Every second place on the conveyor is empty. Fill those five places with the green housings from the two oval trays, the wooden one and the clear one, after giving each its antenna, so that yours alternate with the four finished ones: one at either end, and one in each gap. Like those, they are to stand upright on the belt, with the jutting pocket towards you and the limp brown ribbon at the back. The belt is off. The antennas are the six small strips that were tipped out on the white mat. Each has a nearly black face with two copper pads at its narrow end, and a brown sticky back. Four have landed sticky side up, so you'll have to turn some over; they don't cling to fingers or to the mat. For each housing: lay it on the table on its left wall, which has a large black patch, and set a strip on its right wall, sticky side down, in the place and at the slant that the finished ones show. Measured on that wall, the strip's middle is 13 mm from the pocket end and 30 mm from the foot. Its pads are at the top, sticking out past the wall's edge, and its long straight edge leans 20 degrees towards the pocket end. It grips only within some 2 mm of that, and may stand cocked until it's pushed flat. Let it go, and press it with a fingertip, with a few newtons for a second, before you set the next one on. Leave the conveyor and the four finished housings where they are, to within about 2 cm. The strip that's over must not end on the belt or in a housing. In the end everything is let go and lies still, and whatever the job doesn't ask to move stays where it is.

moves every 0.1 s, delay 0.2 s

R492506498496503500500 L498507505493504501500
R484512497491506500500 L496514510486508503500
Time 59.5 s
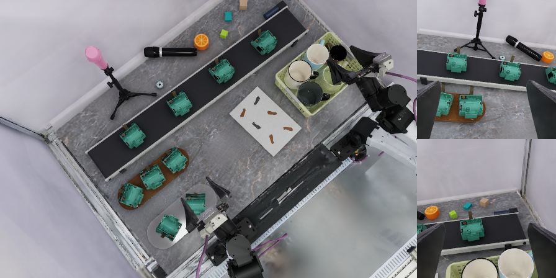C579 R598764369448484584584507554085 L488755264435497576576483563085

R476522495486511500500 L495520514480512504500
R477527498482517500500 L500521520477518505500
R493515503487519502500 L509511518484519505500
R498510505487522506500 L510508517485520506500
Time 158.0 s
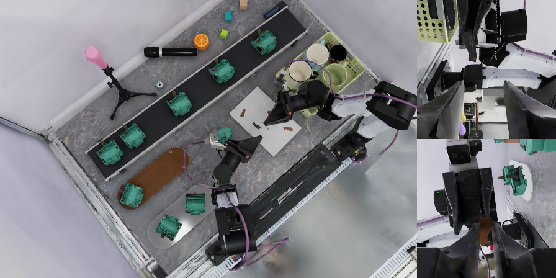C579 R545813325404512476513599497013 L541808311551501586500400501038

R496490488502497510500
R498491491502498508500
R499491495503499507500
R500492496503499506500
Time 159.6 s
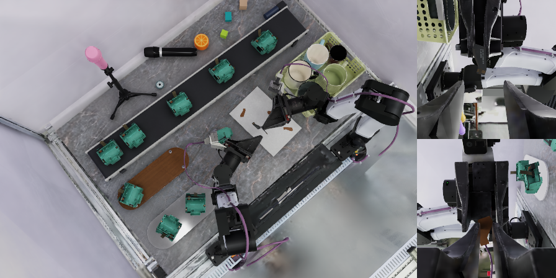C579 R543809321404502472502600498013 L541808311551501586500400501038

hold
L502501504
L504502508499499500500
L504502508
L506504507
L506506506
L507507507
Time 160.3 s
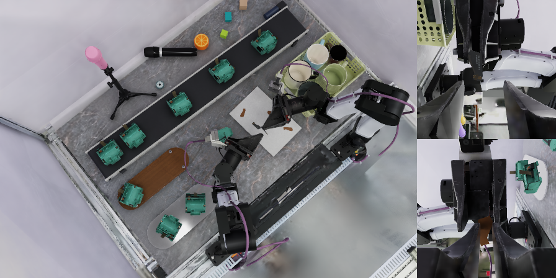C579 R543810321404502472503600498013 L541807313551500586500400500038

L507506507
L507504506
L507504506
L506504505
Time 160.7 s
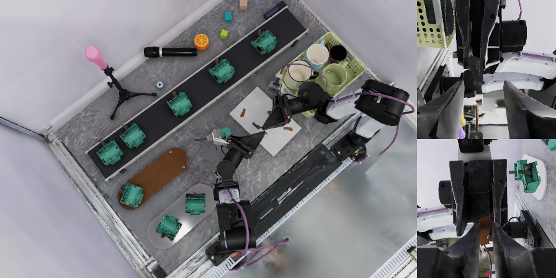C579 R543810321404503472503600498013 L543808315551501586500400501038

L505505504498499499484
L503505502498499499484
L502505501498500500488
L501504500
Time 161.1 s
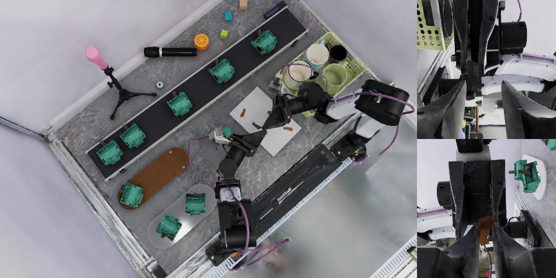C579 R543810321404503472503600498013 L544808316550501587500400501028

L501503500
L502503500
L501503500
L501503500
L501503500
L501503499
L501502499
L501502499
hold
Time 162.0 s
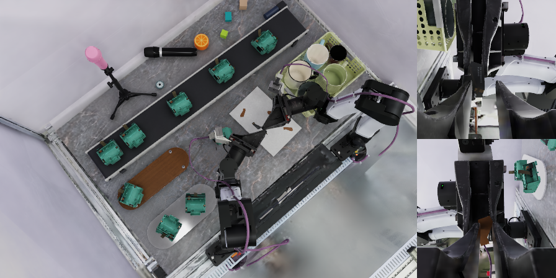C579 R543810321404503472503600498013 L545808316550502587500400502022

hold
L500500499501500500495
L500500499501500500495
L500500499501500500495
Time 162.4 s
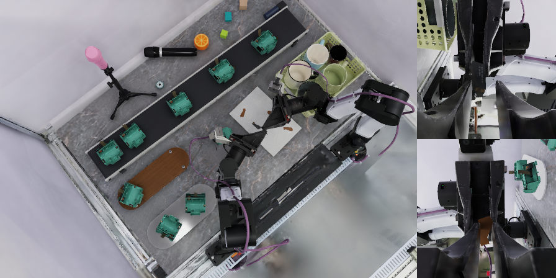C579 R543810321404503472503600498013 L545809316550502587500400503022

L500499499501500500495
L500498499501500500495
L500498499501500500495
L500498499501500500495
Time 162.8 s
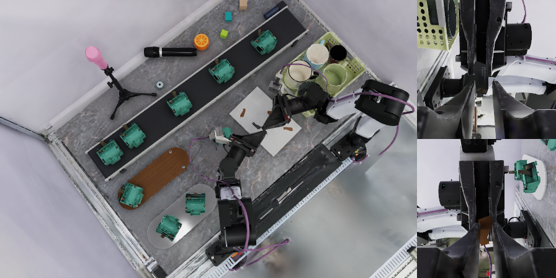C579 R543810321404503472503600498013 L545809316550503587500400503015

L500498499501500500495
L500498499
L500498499
L500498499
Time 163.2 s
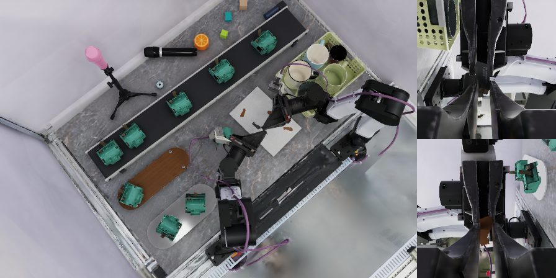C579 R543810321404502472503600498013 L545809316550503587500400503010

L500498499
L500498499
L500498499
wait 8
R500501500500500500513
R500501500500500500513
R500501500500500500511
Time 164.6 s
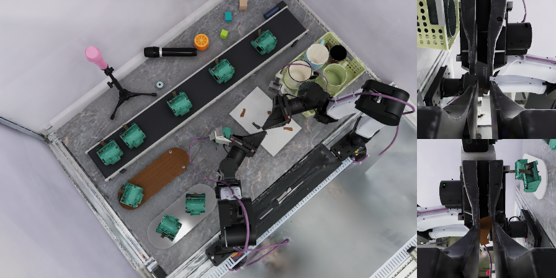C579 R544810320404502472503600498014 L545809316550502586500400503010

hold
L500503500
L500503500
L500503500
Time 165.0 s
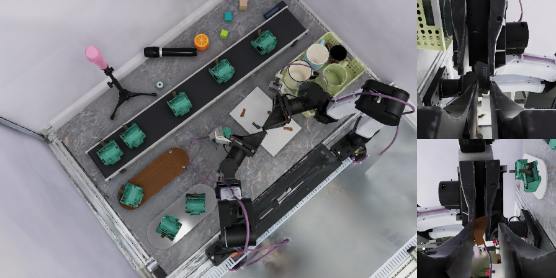C579 R544810320404502472503600498025 L545808316550501587500400501010

L500503500
R508500506 L493503495
R515500512 L486504489
R523501518503502499500 L481504485494500504500
R528499519507502499500 L479504485491500509500
R522502510514504499500 L483504488486501515500
R513508502519505497500 L486511491482501519500
R501520495521507493540 L486519497476501521500
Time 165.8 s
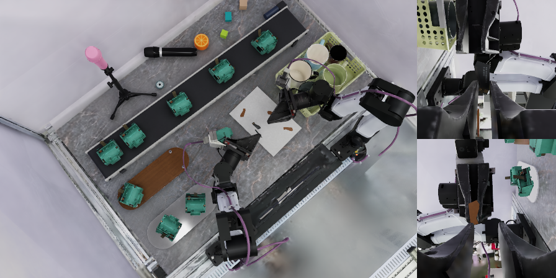C579 R549810328403504478504600500025 L539806312548504588503400503010

R493527492522510491540 L484527499473501522500
R487529493523512490540 L482533499470500522500
R486529495524515490520 L481534498470499522500
R485527499525517491515 L480532497471498523500
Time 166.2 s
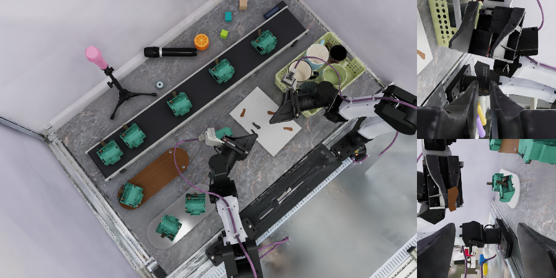C579 R550813326402510483506598520066 L535803313546523586522404514010

R484524501526518491506 L480530497472498524500
R484522503526518492500 L480530498472498524500
R484521505527519492500 L481532498472499524500
R482518506527519493500 L482531497472499524500
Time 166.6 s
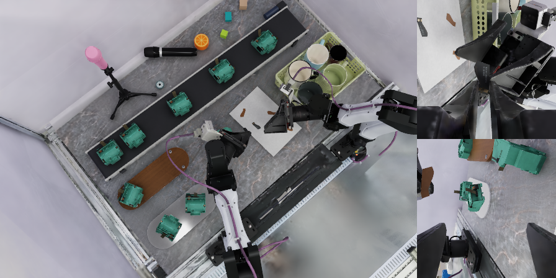C579 R546820321402520495516590540083 L529805314536549580540415534010

R480517506527519493500 L482529497473499524500
R478512507527519495500 L481527497474499524500
R477506507528519497500 L481526497474499524500
R477503506528519498500 L481526497474499525500
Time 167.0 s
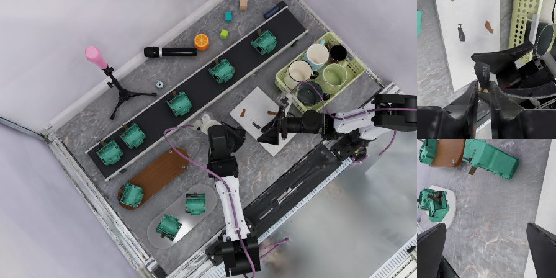C579 R543829318405529511529576558083 L525810317523570568555433551009

R477500505527519499500 L481525497474499525500
R476498504527519500500 L481525495474499525500
R477498504527519500500 L481526494474498526500
R479498503527519499500 L482527492474498526500
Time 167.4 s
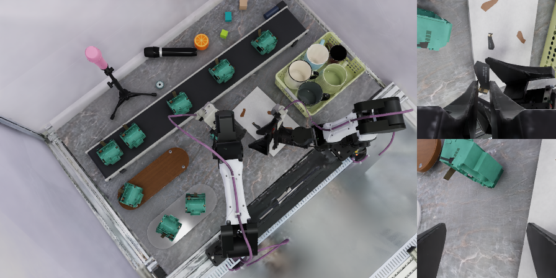C579 R537835315409530528541556572083 L522813319507585553566456561009

R480498502526519499500 L484527490474498526500
R481498501526519499500 L486530488478498522500
R483499500525518499500 L486532487482498517500
R490497502519515499500 L487526487487498512500
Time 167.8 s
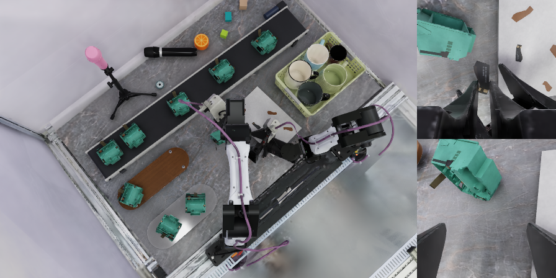C579 R530838313414523545551534579083 L520819321488592536572483567009

R492496502517514499500 L489518490491498508500
R493494501515513500500 L492514491492499506500
R490496498515511500500 L494513491493499505500
R494499496512509499500 L495513491493499505500
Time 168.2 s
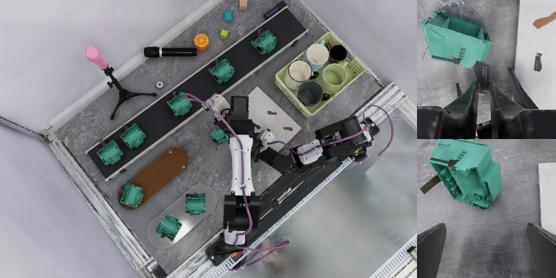C579 R526840313420515558560517578083 L518823320480593529572494569009

R496498497510508499500 L495513491493499504500
R496496497509508499500 L496512491493499503500
R494496495509508500500 L498509492494499502500
R494500494510507499500 L499505495497500501500
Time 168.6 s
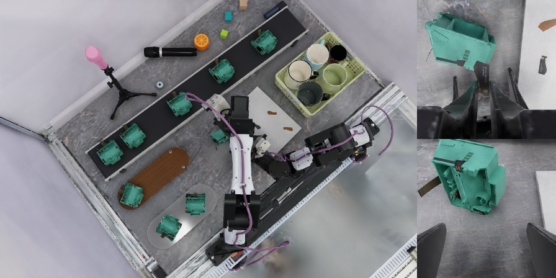C579 R524842312424509565565507576083 L517824319478594527572497569009

R496501494510507498500 L500500498
R498499496507505498500 L500499500
R499496497504504500500
R500494497502503501500
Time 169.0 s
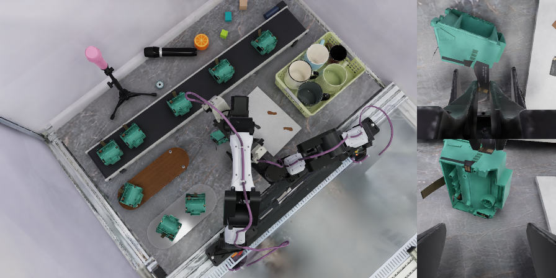C579 R522843311428504569569498572083 L516826317476594523572502569009

R499496496 L500498501
R499498495 L500498501
R499500495 L500497501
R499500495 L501497502
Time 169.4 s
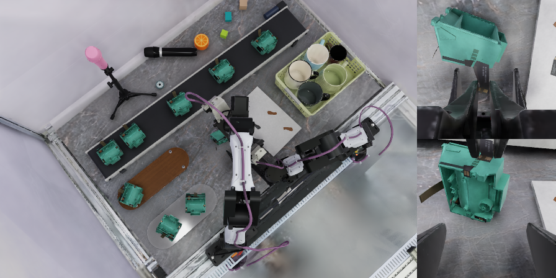C579 R522841312429501571571497571083 L516827317476594522572502569009

R500500497 L501497502
L500497502
L500497502
L501497502
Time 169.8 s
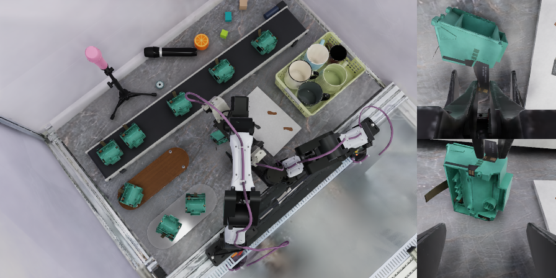C579 R522841310430501571571497570083 L516827317476595522572502569009

L500497502
L500497502
L500500502501499500500
L499503501
L498505501500498500500
L498505500
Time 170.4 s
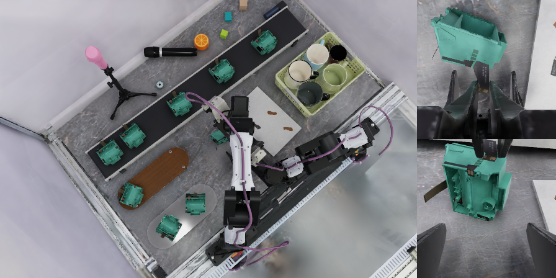C579 R522841310430501571571497570083 L516827317476594523572502569009

L499504501
L500503501
L500503500
L499503500
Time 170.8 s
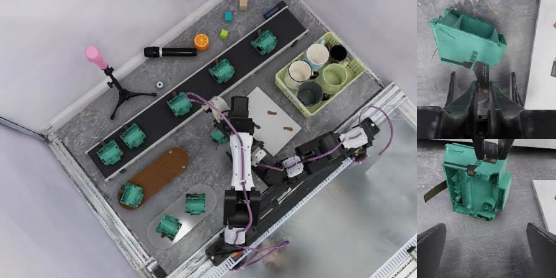C579 R522841310430501571571497570083 L516827317476594523572502569009

L499503500
L499503500
L500503500
L500503500
L500503500
L499503500
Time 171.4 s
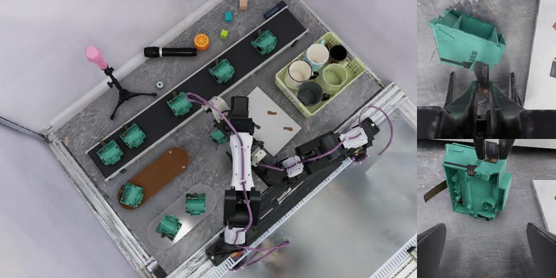C579 R522841310430501571571497570083 L516827317476594523571501570009

L499503500
L499503499
L499504499
L498504499500500500500
L498503499
L498502500
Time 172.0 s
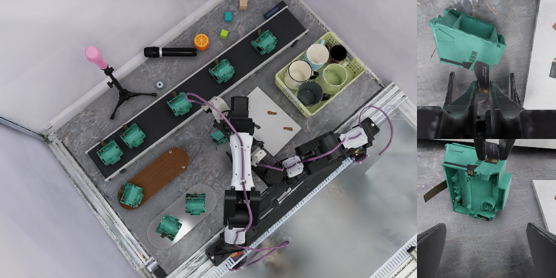C579 R522841310430501571571497570083 L517828317476594523571501570009

L498500501
L498499501
hold
hold
